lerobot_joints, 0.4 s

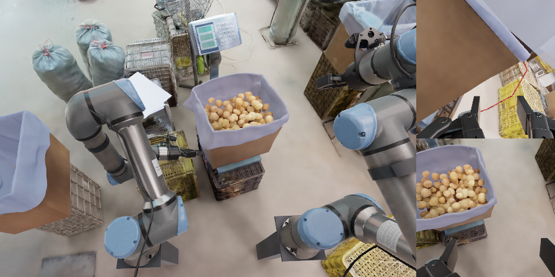R joints -72 -54 -111 -78 83 15, 370 -361 1202, 48 2 -88, 1 -100 -2, 88. L joints -68 -146 -131 -27 23 73, 447 80 642, 14 -93 -33, -57 -35 74, 42. Camera -110 25 1754, 50 0 -87, -4 -100 -3
{"right_j1.pos": -72.3, "right_j2.pos": -53.6, "right_j3.pos": -110.8, "right_j4.pos": -77.5, "right_j5.pos": 82.9, "right_j6.pos": 14.7, "right_grip.pos": 100, "left_j1.pos": -68.0, "left_j2.pos": -146.0, "left_j3.pos": -130.6, "left_j4.pos": -26.7, "left_j5.pos": 23.2, "left_j6.pos": 72.8, "left_grip.pos": 49}

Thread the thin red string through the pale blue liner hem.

{"right_j1.pos": -72.3, "right_j2.pos": -53.6, "right_j3.pos": -110.8, "right_j4.pos": -77.5, "right_j5.pos": 82.9, "right_j6.pos": 14.7, "right_grip.pos": 100, "left_j1.pos": -67.7, "left_j2.pos": -149.5, "left_j3.pos": -131.3, "left_j4.pos": -20.6, "left_j5.pos": 22.6, "left_j6.pos": 85.1, "left_grip.pos": 48}
